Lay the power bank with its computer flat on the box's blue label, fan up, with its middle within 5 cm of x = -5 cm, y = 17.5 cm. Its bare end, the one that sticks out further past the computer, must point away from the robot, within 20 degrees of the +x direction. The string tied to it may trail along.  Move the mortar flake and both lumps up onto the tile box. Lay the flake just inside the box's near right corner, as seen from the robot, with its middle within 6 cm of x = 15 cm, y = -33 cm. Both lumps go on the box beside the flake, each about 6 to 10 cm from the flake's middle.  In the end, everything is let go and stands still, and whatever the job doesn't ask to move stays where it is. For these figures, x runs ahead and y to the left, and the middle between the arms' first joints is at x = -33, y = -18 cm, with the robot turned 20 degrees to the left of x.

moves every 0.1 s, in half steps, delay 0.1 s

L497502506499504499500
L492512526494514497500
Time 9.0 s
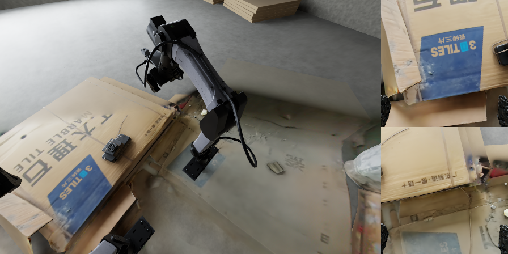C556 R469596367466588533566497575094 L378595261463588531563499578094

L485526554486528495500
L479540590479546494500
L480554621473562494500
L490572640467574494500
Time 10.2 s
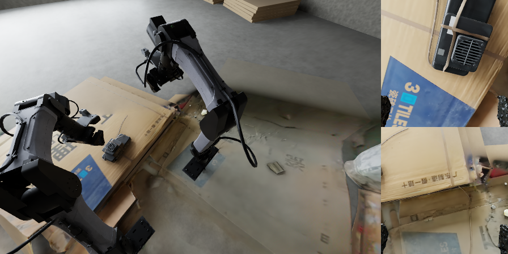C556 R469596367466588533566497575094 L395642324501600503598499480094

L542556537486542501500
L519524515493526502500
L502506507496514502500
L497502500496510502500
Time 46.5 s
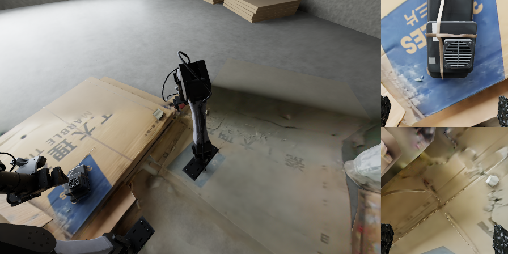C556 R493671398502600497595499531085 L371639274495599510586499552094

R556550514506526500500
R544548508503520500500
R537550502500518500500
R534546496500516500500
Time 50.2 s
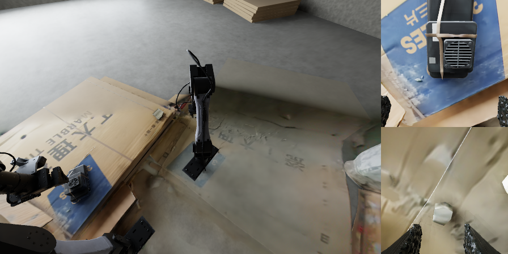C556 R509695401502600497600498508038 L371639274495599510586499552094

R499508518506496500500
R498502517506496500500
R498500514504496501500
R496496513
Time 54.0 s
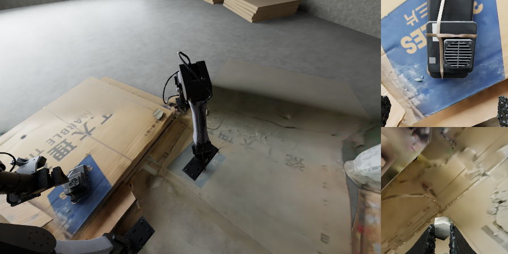C556 R488670396501600500594499533014 L371639274495599510586499552094

R427438449499474499490
R425450449499474499490
R423458450500474500490
R425464455503474500490
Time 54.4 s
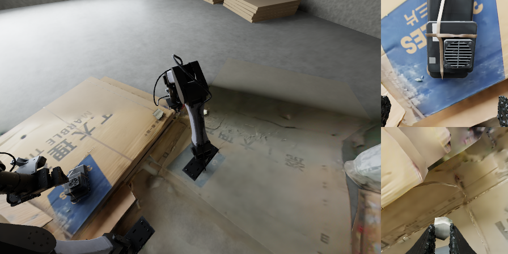C556 R475667390502600499587499548014 L371639274495599510586499552094

R425466455503476500490
R423468456504476501490
R424470459503476500490
R425474457501478501490
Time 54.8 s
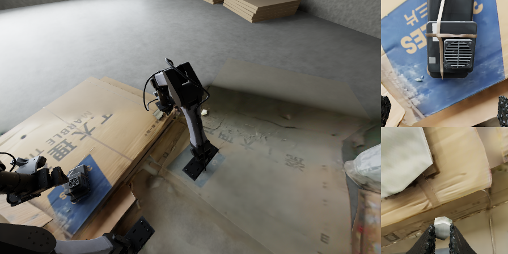C556 R459664383501600501577499564014 L371639274495599510586499552094

R425480457500478500490
R428488454498478496490
R430496452496478493490
R439500454496478493490
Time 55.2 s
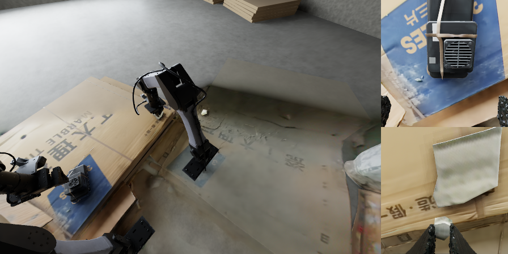C556 R445663377499600502566499575014 L371639274495599510586499552094

R449500461497482494490
R471500470497488494490
R484510477497492494490
R491518481497496494490
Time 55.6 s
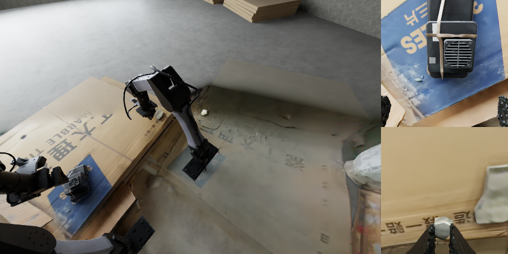C556 R439664374500600502561499579014 L371639274495599510586499552094

R492522485498496496490
R492522488
R494520492
R498522493
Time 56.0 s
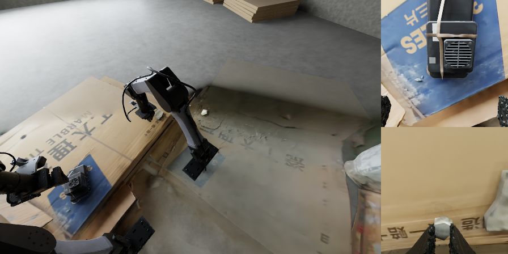C556 R438666373500600501560499580014 L371639274495599510586499552094

R503524491
R505528488
R507530487
R507524487
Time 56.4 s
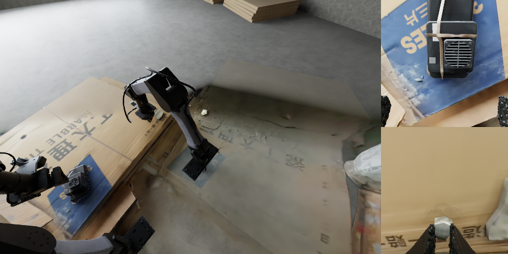C556 R438669373500600501560499580014 L371639274495599510586499552094

R505518488
R505512488
R505510488
R505510488
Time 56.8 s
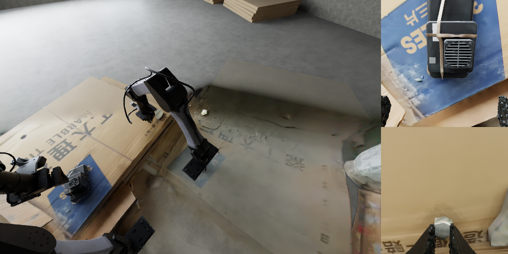C556 R438670373500600502560499580014 L371639274495599510586499552094

R507510487
R507508490
R504506493
hold
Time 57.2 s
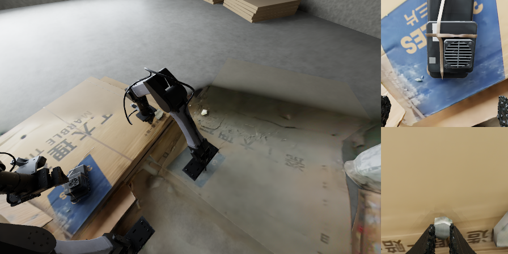C556 R438671372501600501559499581014 L371639274495599510586499552094

hold
hold
R503500500500502497520
R503500500499502499520
R503500500500500500517
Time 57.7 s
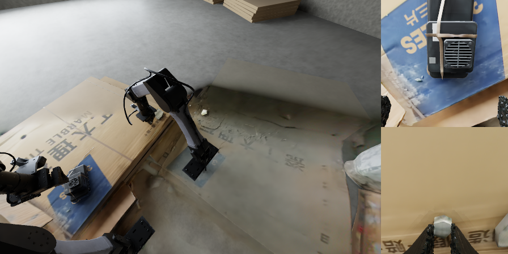C556 R438671372501600501559499581032 L371639274495599510586499552094

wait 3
R500474503
R500452503
R510436512500504500500
R516422523501508501500
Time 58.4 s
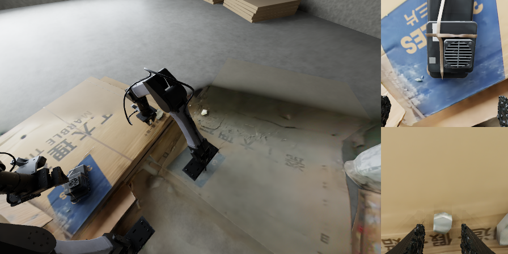C556 R439670371503600499559499581033 L371639274495599510586499552094

R534432543503514503500
R554446556503520503500
R565456566503524503500
R566460567504524504500
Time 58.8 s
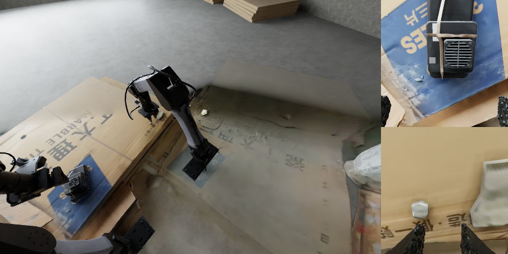C556 R447667379504600498568499573033 L371639274495599510586499552094

R560462564506522505500
R559464563507520504500
R559466563507518504500
R559466566507518504500
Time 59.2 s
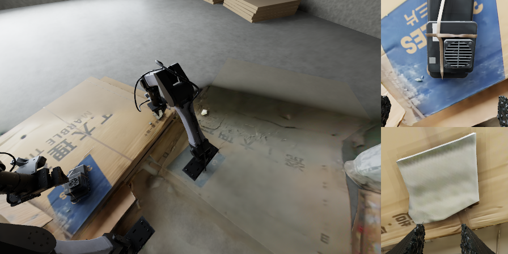C556 R457667388503600497578499563033 L371639274495599510586499552094

R559468569507518504500
R558470573507518504500
R559476571506518503500
R560486567503518500500
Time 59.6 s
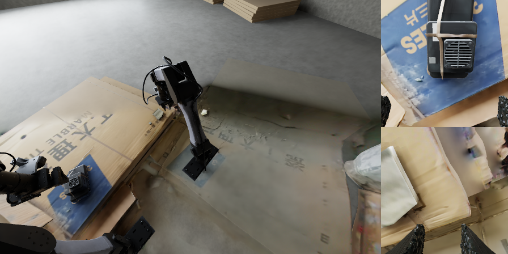C556 R465664398501600500584499554033 L371639274495599510586499552094

R563500561499518499500
R563510559497518497500
R564516557497518497500
R563518559499518499500
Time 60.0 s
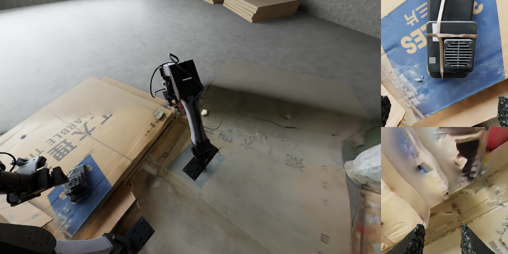C556 R474667408501600500590499543033 L371639274495599510586499552094

R561524557499518499500
R559528557500518500500
R556534557501516499500
R552536559503516500500
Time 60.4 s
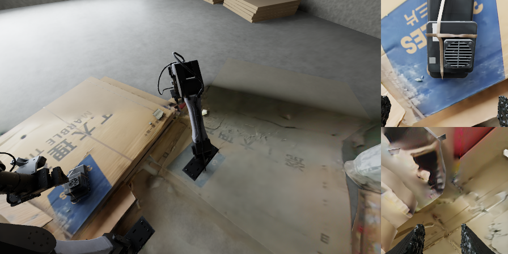C556 R484673416502600497595499532033 L371639274495599510586499552094

R550538563506516500500
R545534563507516501500
R537524554507514501500
R531518548507512501500
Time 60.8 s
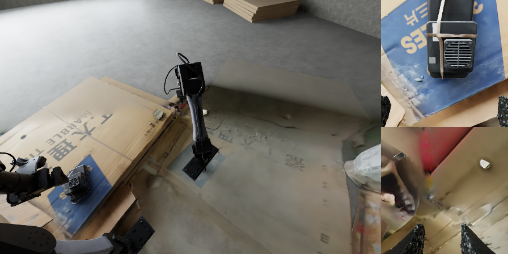C556 R491680422502600496597499525033 L371639274495599510586499552094

R526512543507510501500
R523512540506510500500
R523510537506510500500
R521508533506508500500
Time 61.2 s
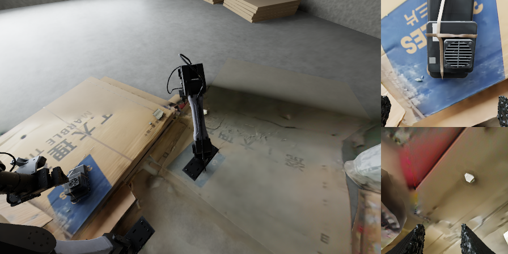C556 R493683425502600497598499521033 L371639274495599510586499552094

R519506529506508500500
R519506529506508500500
R519506529506508500500
R521506530506506500500
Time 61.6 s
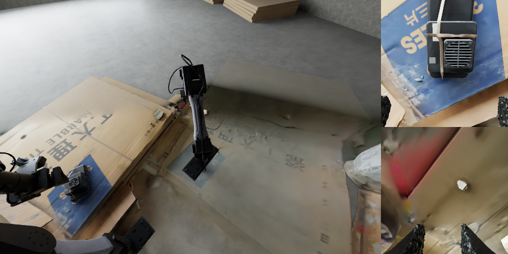C556 R495685427502600497598499519033 L371639274495599510586499552094

R517504526506506500500
R514500524506504500500
R511496521
R509496519
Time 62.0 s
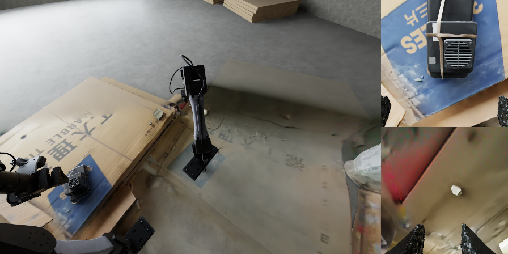C556 R496685428501600497598499518033 L371639274495599510586499552094

R509496519
R509496519
R509498517
R507498510
R504500504
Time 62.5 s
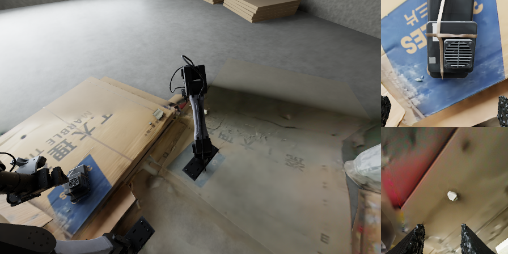C556 R497685430501600500599499517033 L371639274495599510586499552094

hold
hold
hold
hold
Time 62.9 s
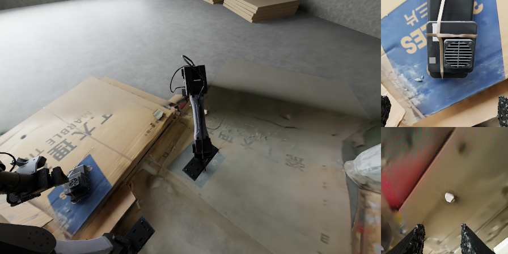C556 R497685430502600500599499517033 L371639274495599510586499552094

R503514503
R507528507
R507528507
R509530505
R507526507
R503524508
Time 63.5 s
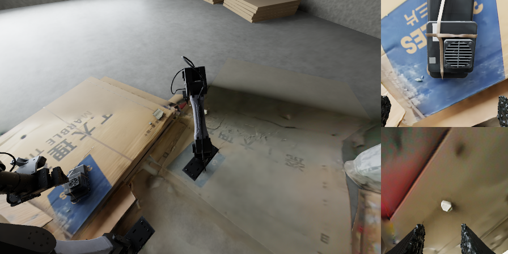C556 R498690431502600499599499516033 L371639274495599510586499552094

R503518506
R503518503
R501516501
R501518501
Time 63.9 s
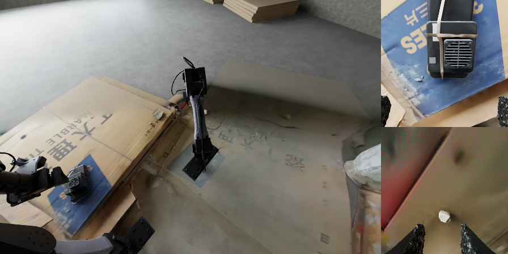C556 R498693432502600500599498515033 L371639274495599510586499552094

R501518499
R501520496
R501520496
R503516494
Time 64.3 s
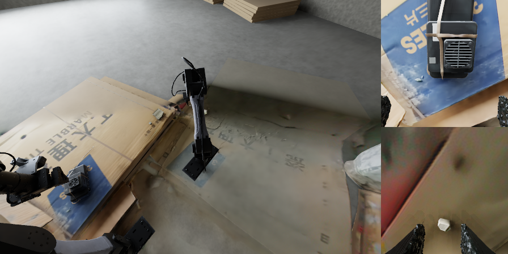C556 R498695432502600500599498515033 L371639274495599510586499552094

R503512491
R503510491
R502510489
R502510489
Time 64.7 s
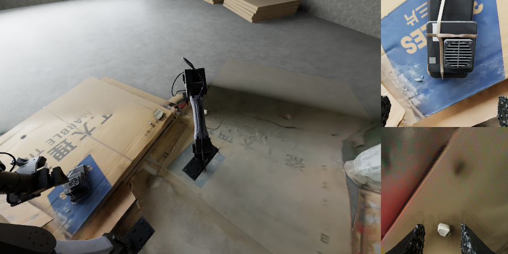C556 R498695433501600501599498515033 L371639274495599510586499552094

R502510489
R502508489
R502508489
R501506493
R501504496
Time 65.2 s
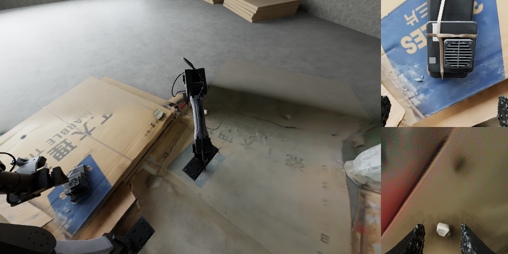C556 R499696432502600500599498516033 L371639274495599510586499552094

hold
hold
hold
R499500499499500501466
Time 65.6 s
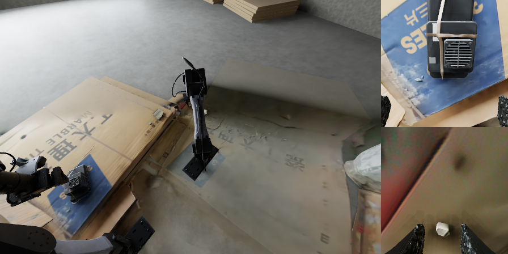C556 R499696431502600500599498516033 L371639274495599510586499552094

R499500499499500501467
R499500499499500501487
R496500499499500501491
R496500499499500501491
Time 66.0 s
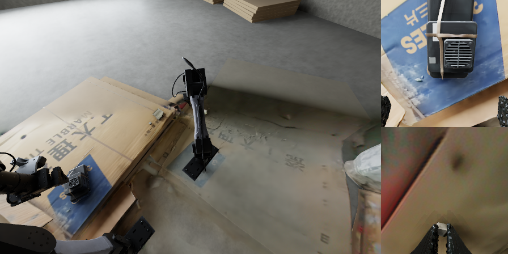C556 R499696431502600500599498516010 L371639274495599510586499552094

R496500499499500501491
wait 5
R496476496
R493454493
R478434482500494500491
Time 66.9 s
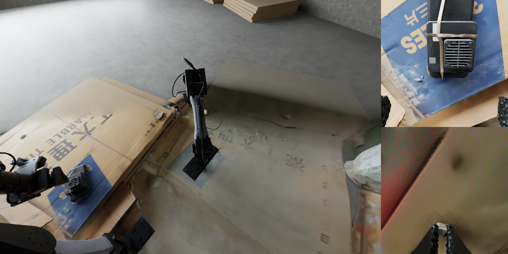C556 R499696430502600497599498516010 L371639274495599510586499552094

R465412476503490500491
R448396474506484500491
R435380470510480501491
R432378470511480502491
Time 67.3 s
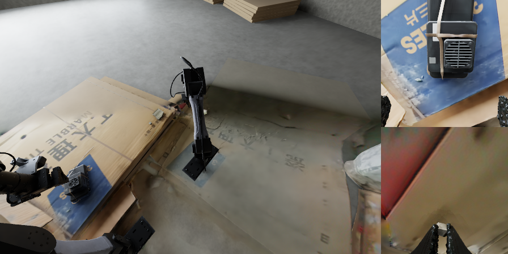C556 R494690426503600495598499522010 L371639274495599510586499552094

R436386465509480503491
R442394462507480501491
R445400457507480501491
R442402451506480500491
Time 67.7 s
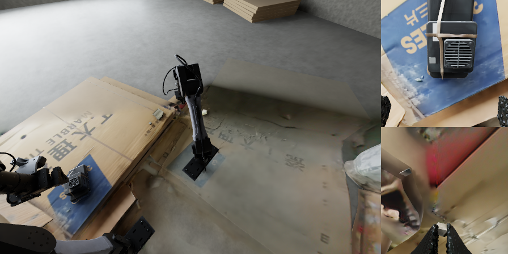C556 R484680421503600496595499532010 L371639274495599510586499552094

R439400451507480501491
R436404451509478503491
R437412447506478503491
R436424443506478503491
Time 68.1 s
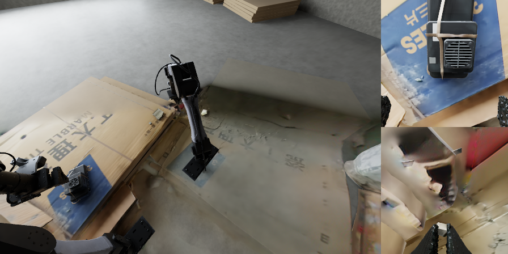C556 R474671414503600497591499542010 L371639274495599510586499552094

R433434443506478503491
R431444439506476503491
R430448440507476504491
R431450442507476504491
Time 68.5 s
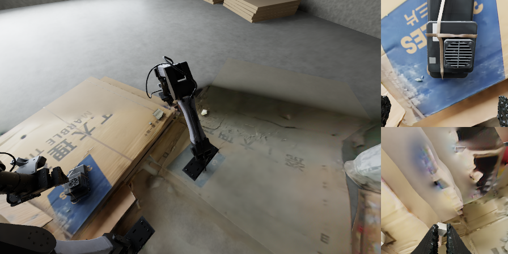C556 R461669404504600496584499555010 L371639274495599510586499552094

R431452444509478505491
R430452446509478505491
R430452443509478505491
R429452445510478507491
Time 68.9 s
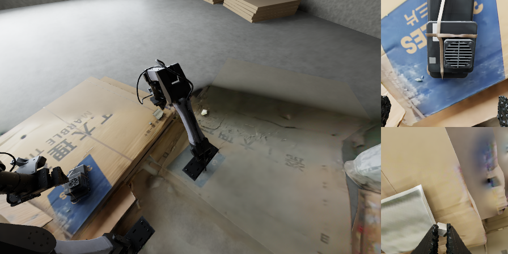C556 R451669396505600496576499565010 L371639274495599510586499552094

R429452445510480507491
R429452447510480507491
R430452449509482508491
R432454456509484508491
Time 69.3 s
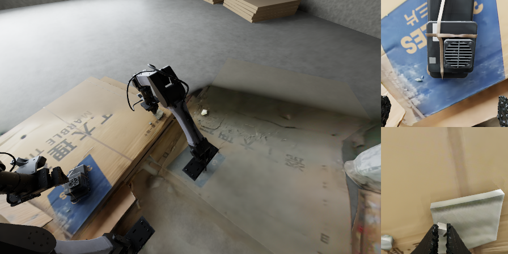C556 R440669386505600497567499575010 L371639274495599510586499552094

R438456464509486508491
R454460479509492508491
R470480486506496505491
R481494491
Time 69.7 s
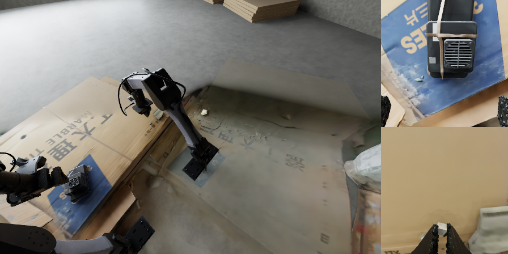C556 R432666381503600499560499580010 L371639274495599510586499552094

R483502492504500504491
R484508493
R486514498
R490516499
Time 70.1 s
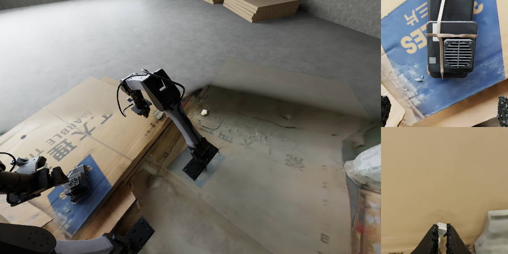C556 R431668380503600499560499580010 L371639274495599510586499552094

R492516500
R492516500
R492516500504502504491
R492510500
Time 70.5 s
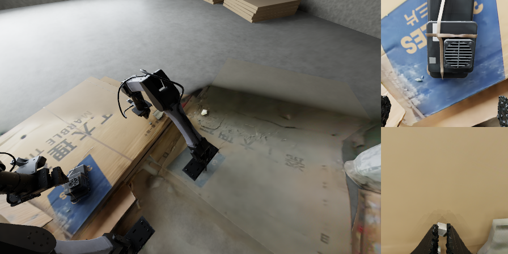C556 R431671380504600499560499580010 L371639274495599510586499552094

R493504499
R492500500504502504491
R493498499504502504491
R493498499
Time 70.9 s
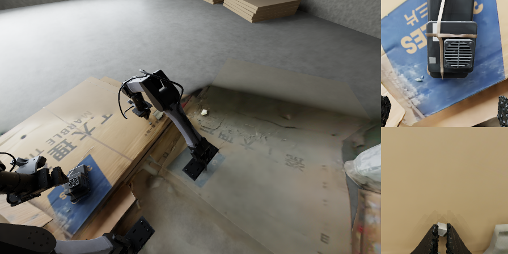C556 R431671380503600499560499580010 L371639274495599510586499552094

R493498499
R493496499
R493494499
R493494499
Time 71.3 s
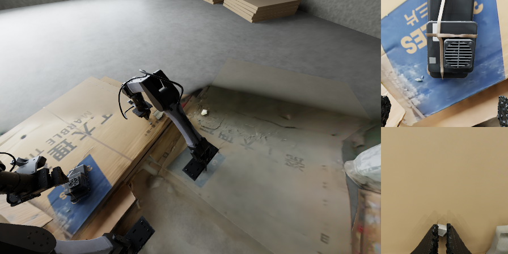C556 R431672380503600499561498579010 L371639274495599510586499552094

R494494497
R494494497
R496494499
R496494499
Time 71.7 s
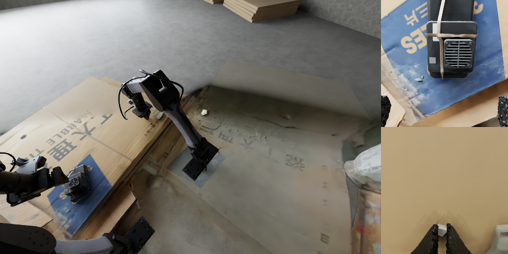C556 R431672380504600501561497579010 L371639274495599510586499552094

R496494499
R496494499500498503519
R496494499500498503519
R497496500499498501516
R503494503
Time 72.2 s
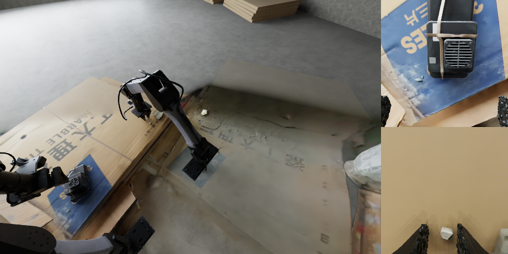C556 R429672379502600501560498580027 L371639274495599510586499552094

R507492510
R507494510
R506474508
R506454505
R504432504
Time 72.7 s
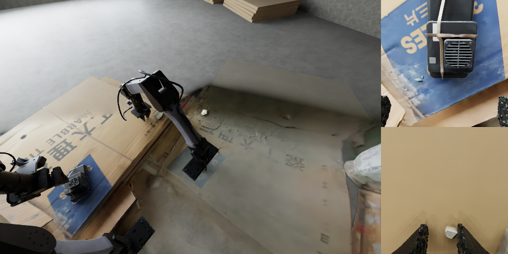C556 R429671379502600500560499580027 L371639274495599510586499552094

R509416503
R514404497503500503500
R520398494506500505500
R526400489507500510500
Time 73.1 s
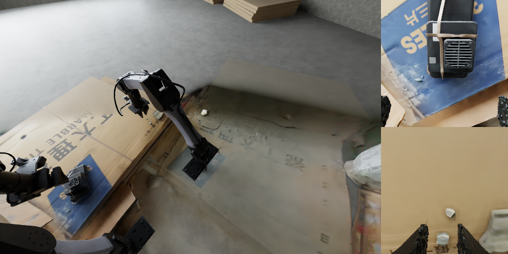C556 R429660379500600502560499580027 L371639274495599510586499552094

R528408488507500510500
R529428486507500507500
R532450483504500504500
R526478486
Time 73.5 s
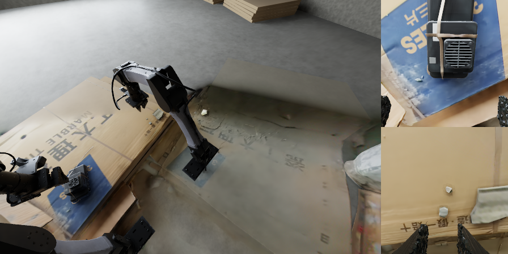C556 R431645377492599508560498580027 L371639274495599510586499552094

R521494492
R514500497
R513500498
R513500498
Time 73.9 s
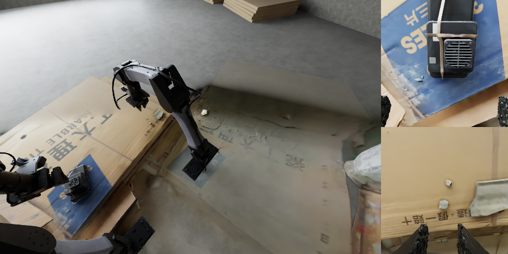C556 R432645377493599507560499580027 L371639274495599510586499552094

R513500498
R511498500
R507496501
R503494500
R501496499
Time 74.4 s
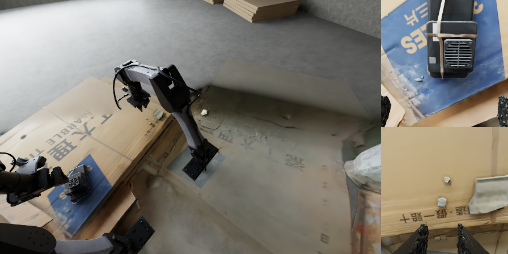C556 R433645377493600507560498580027 L371639274495599510586499552094

hold
hold
hold
hold
